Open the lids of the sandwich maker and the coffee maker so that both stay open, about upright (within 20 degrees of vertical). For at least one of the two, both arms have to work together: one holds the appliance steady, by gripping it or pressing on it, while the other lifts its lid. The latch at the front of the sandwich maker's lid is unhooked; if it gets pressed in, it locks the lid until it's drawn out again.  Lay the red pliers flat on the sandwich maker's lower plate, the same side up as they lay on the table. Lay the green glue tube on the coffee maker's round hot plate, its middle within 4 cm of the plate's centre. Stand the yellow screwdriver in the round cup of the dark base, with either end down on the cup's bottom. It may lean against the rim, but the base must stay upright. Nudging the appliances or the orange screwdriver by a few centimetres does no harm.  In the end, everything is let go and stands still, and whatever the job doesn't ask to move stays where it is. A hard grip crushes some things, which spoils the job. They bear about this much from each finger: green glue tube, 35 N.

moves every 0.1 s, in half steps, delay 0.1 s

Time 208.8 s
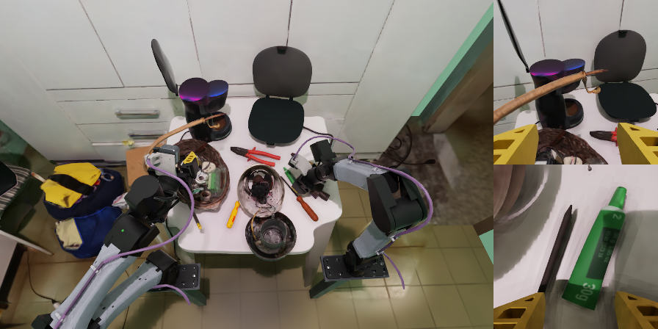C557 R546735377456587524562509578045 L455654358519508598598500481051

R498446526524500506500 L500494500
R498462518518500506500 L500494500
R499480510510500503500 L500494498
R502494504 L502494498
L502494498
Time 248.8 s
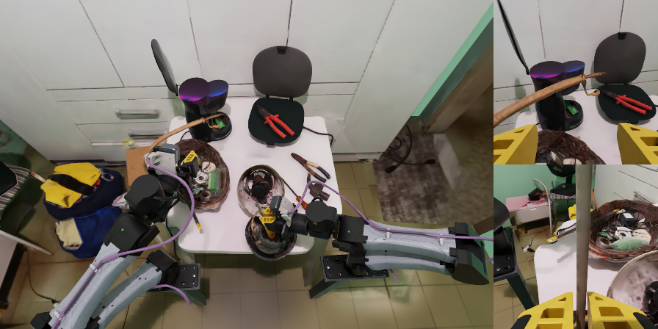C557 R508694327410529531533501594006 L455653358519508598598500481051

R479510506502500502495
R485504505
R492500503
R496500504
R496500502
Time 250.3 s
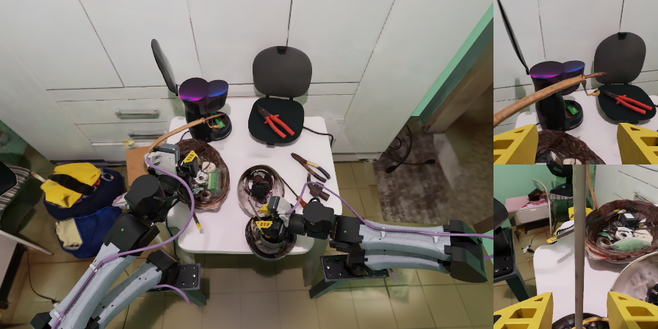C557 R508694327409528531533501594034 L455653358519508598598500481051

R572466481495486489500
R576436507498494496500
R568422523502502502500
R553430515502500504500
R531466495498494500500
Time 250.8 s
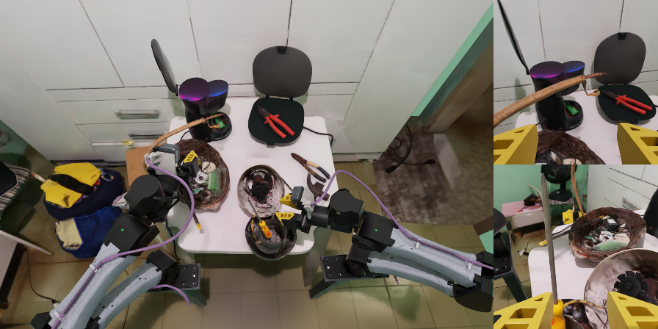C557 R521682330410525535536500593034 L455653358519508598598500481051

R515490485496490496500
R506494478496488496500
R504488482498490498500
R506484484498492500500
R505482486498494500500
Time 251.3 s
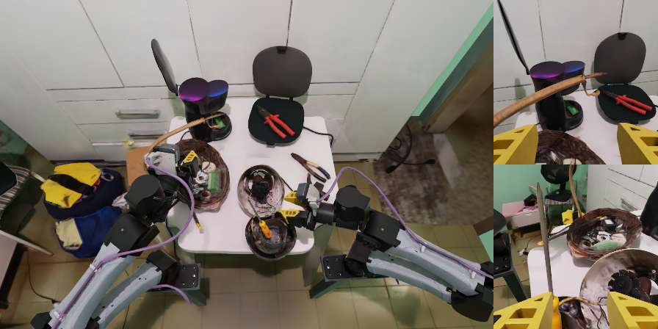C557 R524681330410527534535500594034 L455653358519508598598500481051

R505484490
R503490494
hold
hold
hold
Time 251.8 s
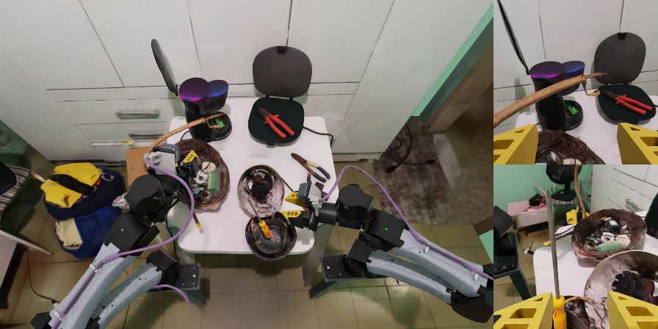C557 R524680329409527531533501594034 L455653358519507598598500481051

hold
hold
hold
hold
hold
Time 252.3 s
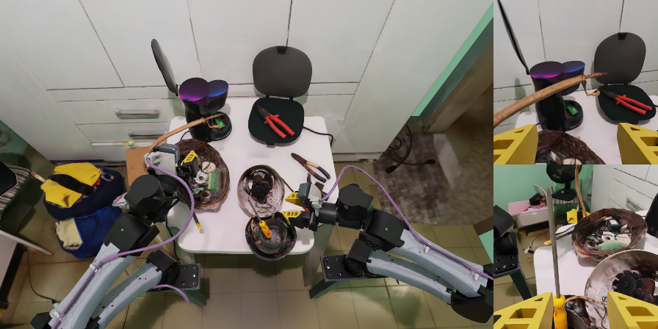C557 R524680329409527531533501595034 L455653358519507598598500481051

hold
hold
hold
hold
hold
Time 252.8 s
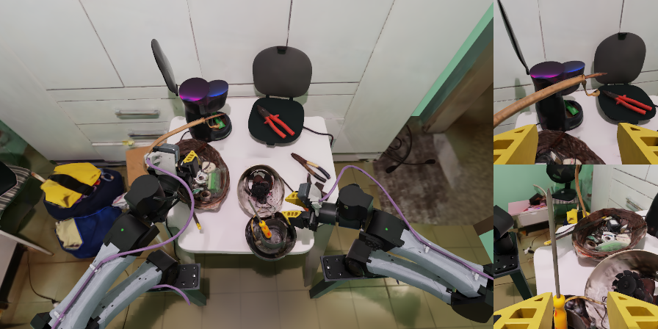C557 R524680329409527531533501595034 L455653358519507598598500481051

hold
hold
hold
hold
hold
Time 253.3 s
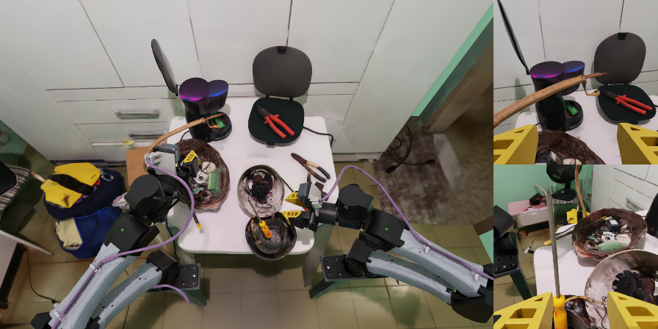C557 R524680329409527531533501595034 L455653358519507598598500481051

done
